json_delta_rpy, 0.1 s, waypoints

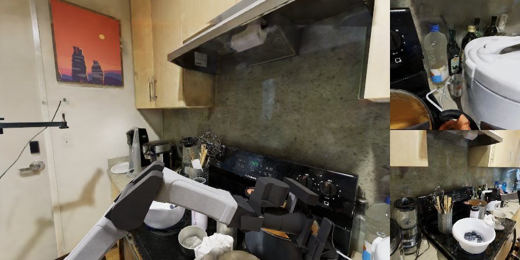R 514 -426 164, 70 -67 -26, -69 -72 1, 74. Camera 11 -435 517, 73 67 -12, 67 -74 0

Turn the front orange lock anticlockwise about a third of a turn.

{"arm": {"position": {"x": -5.4, "y": 5.9, "z": 22.0}, "rotation": {"roll": -0.9, "pitch": -1.4, "yaw": -19.3}}}
